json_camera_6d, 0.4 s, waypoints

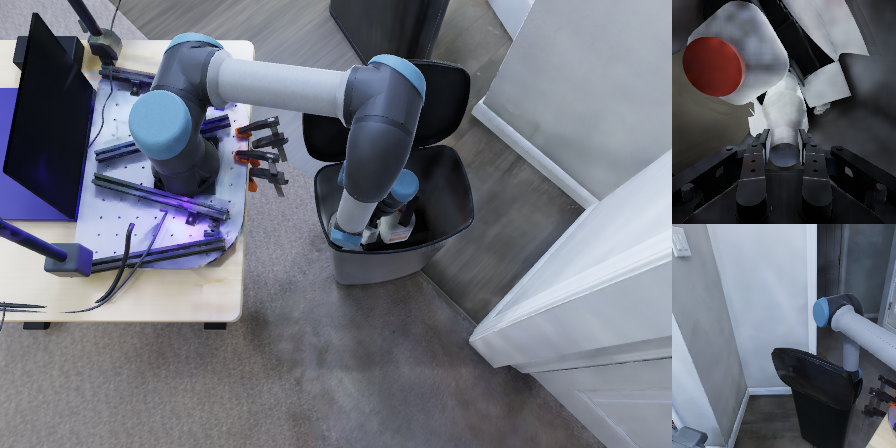R 110 -30 1658, -21 24 95, -37 88 -30, 28. Camera 1929, 1 -29 -96
{"arm": {"position": [0.110, -0.030, 1.658], "rotation": [0.906, 0.410, 0.099, -0.366, 0.881, -0.300], "gripper": 0.028}}

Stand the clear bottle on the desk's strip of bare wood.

{"arm": {"position": [0.111, -0.065, 1.528], "rotation": [0.907, 0.410, 0.099, -0.366, 0.881, -0.300], "gripper": 0.000}}
